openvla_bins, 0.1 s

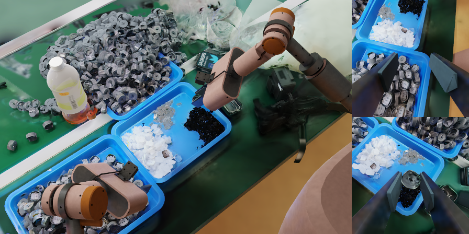R 61 -49 1068, -49 35 80, 28 -80 52, 27. L -90 153 945, 38 5 92, 79 50 -35, 48. Camera 988, 0 -55 -84

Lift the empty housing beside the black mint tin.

129 144 116 126 133 136 0 140 129 130 144 137 124 148
